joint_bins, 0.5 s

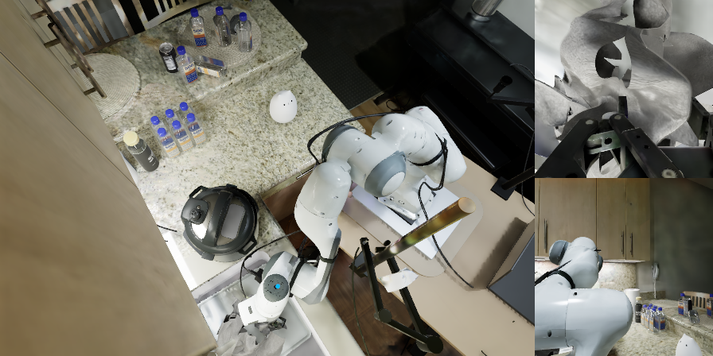R joints 63 49 24 -101 -30 159 -4, 32 712 238, -8 25 -97, -95 -32 -1, 57. Camera 22 690 1454, 28 -28 -92, -72 -69 0

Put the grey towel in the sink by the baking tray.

126 129 131 129 125 126 130 254
